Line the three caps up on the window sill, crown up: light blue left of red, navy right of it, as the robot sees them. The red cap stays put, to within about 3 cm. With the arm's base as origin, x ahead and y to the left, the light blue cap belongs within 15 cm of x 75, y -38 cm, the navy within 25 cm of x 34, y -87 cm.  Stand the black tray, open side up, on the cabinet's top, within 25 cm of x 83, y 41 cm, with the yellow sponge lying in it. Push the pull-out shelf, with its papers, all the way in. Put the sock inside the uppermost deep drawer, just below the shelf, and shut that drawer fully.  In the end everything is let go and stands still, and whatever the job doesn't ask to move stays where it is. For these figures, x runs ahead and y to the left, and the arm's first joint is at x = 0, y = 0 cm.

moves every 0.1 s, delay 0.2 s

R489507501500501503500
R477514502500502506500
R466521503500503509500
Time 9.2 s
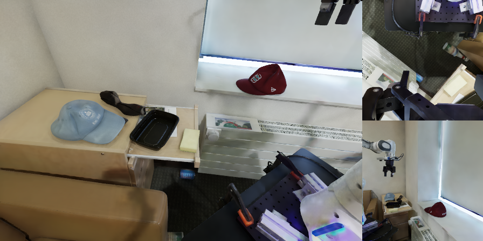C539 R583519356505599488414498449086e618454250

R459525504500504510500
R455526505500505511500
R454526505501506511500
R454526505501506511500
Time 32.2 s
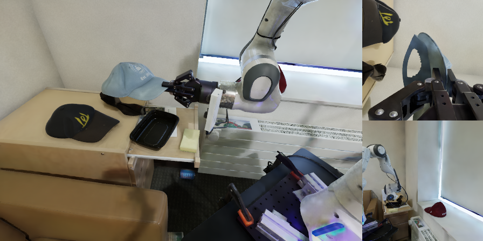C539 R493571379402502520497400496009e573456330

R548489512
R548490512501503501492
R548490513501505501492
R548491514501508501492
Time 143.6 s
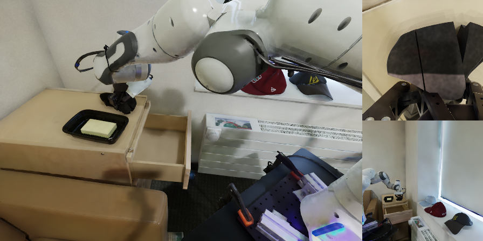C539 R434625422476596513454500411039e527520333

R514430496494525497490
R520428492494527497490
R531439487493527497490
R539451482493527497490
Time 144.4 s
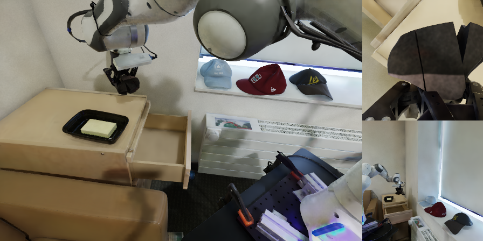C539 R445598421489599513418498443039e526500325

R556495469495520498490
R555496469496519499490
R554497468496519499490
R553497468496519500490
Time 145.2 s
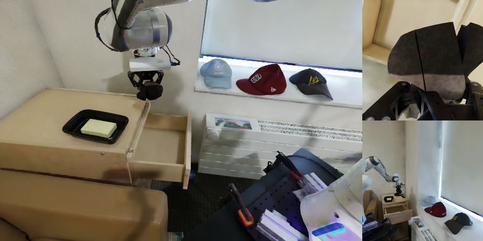C539 R474600410500600505402501481039e530482315

R542513469497519501490
R538520471497517501490
R530530476498511502490e507490499
R523536480500506502490e504497504
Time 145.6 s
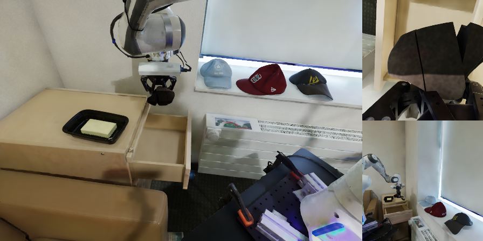C539 R487604404503600501400503501039e531478313

R513542485500503503490
R506546489500501503490
R502549493501500503490
R500551497501499503490
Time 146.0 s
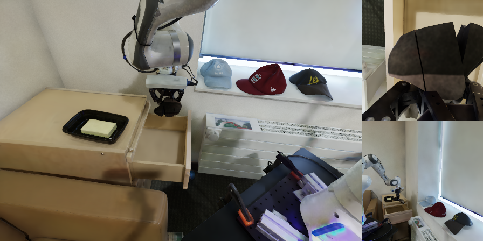C539 R493615400503600499400503507039e530480314

R497552499501498503490
R495552501501498503490
R493552503501497503490
R493552504502497503490
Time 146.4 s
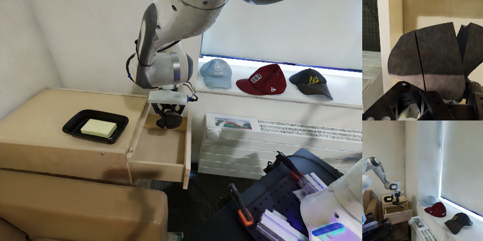C539 R495629398503600499400503509039e528487317

R492552504502497503490
R492552504502497503490
R492552504501498503490
R492552505501498504490
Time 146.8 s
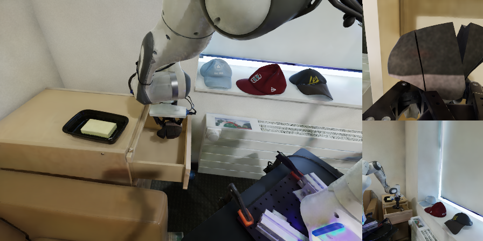C539 R495644398504600499400504508039e525497321

R492538505501498504490
R492535505502497504490
R491531505502497504490
R490529504502498504490
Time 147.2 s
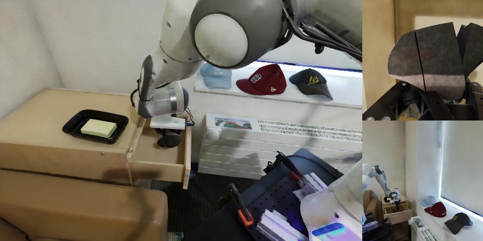C539 R495657398504600499400504508039e524507324

R491522503501498504490
R492520503501498504490e505515513
R492518503501498504490
R492516503501498504490
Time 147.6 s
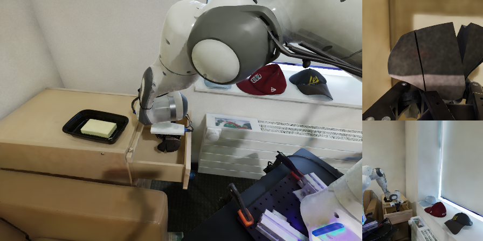C539 R495664398504600499400504508039e523513326

R493514503502498503490
R494513503502498502490
R494512502502498502490
R494512502502498502490
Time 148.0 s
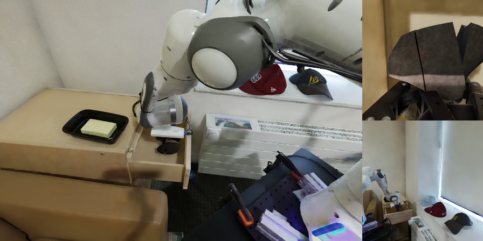C539 R494668399503600499400503508039e524517328

R494513502501498503490
R495511501501498503490
R495509501501499503490
R496507502501499502490
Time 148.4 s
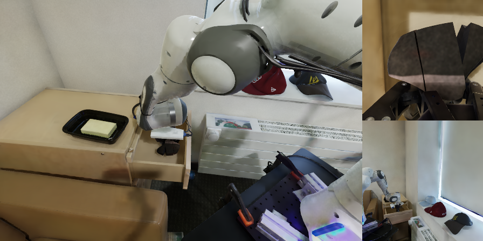C539 R494670399503600499400503507039e524519328

R496505502501498502490
R496505501501498502490
R496504501
R497504501
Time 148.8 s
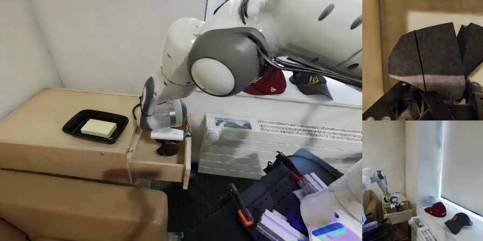C539 R494671399502600499400502508039e524520329

R498502500
R498501500
hold
hold
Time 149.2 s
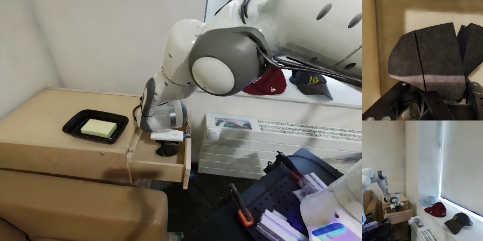C539 R493672399501600500400501506039e525520329

hold
hold
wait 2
R501499499500501500528
R501499499500501500528
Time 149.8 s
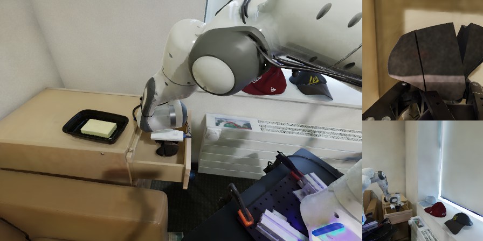C539 R493672399501600500400501506039e525520330

R501498499500501500528
R501497500500501500520
R501485501501501500510
R501473501
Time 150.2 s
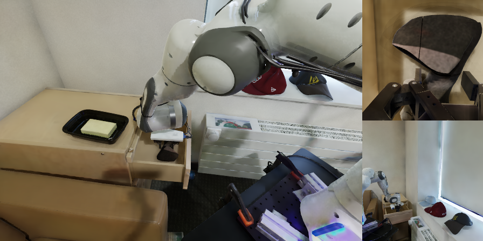C539 R493672399500600499400500506065e525520330

R502452500
R503433499
R506416496
R509430491
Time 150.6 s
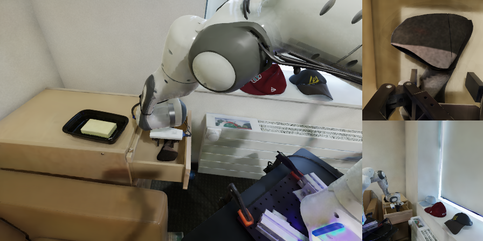C539 R491666401499600502400499506066e525515329

R512427486497501498500
R518427484497501497500
R523423484497501497500
R534433482497501502500e525429487
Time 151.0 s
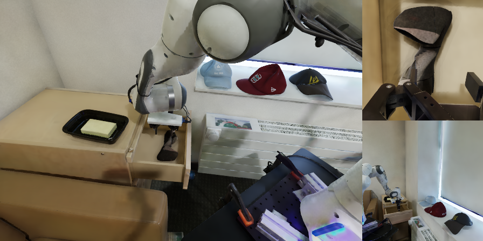C539 R489648403499600503400498505066e526501326

R544445480497502506500e534431497
R555465478497502509500
R558479479497502511500
R558488479498501513500
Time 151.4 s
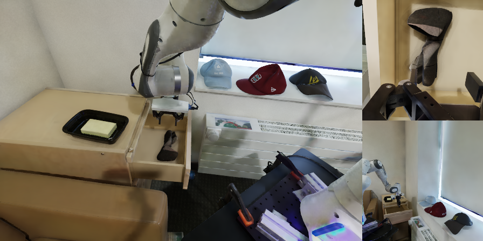C539 R497633403496600503400496505066e531488325

R555491480499501513500
R552490481499501513500
R551489482499501512500
R549488483500500512500
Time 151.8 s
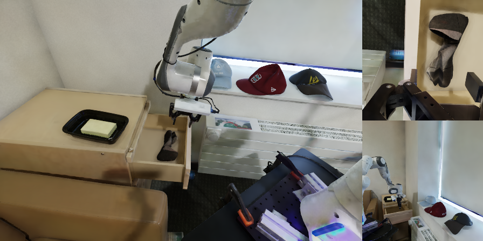C539 R513634400484599502401484506066e542480333

R549488484500500512500
R548492484501500513500
R547496485501501513500
R542506486501501514500
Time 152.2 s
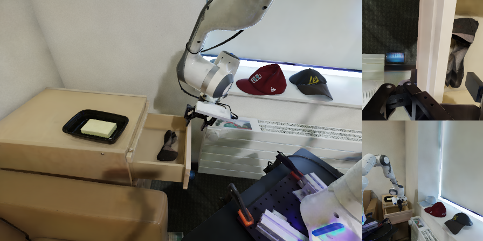C539 R527635398472596502404472505066e555476341

R535515486500500516500
R523525488500500516500
R514535491501500515500
R505544493501501513500
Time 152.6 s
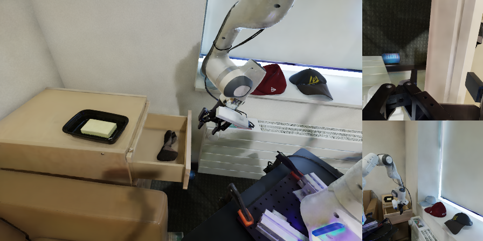C539 R539638396459591502409459505066e565477349

R498549497501501512500
R494551500501501512500
R494551502501501511500
R496538504501502508500
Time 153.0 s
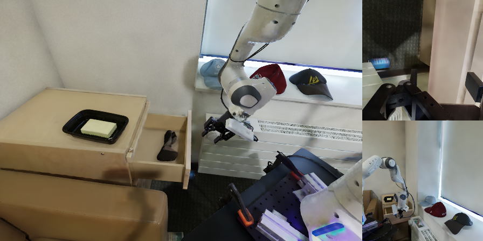C539 R540650393447585502415447505066e570486356

R496533505501502507500
R493527506502502507500
R491524507502502507500e508528511
R493520506502502506500e507524509
